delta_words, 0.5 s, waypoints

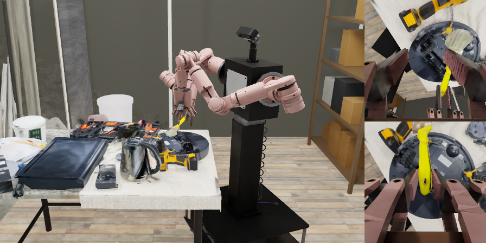R 10 635 1798, -20 92 -34, -87 0 50, 22. L 13 611 1648, 7 98 19, -94 0 34, 57. Camera 838, 0 34 94, 100 0 0

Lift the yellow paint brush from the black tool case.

R right 41 down 5 near 31 tipnear 1 ccw 10 tipleft 1 close 22 L away 1 tipnear 1 open 1
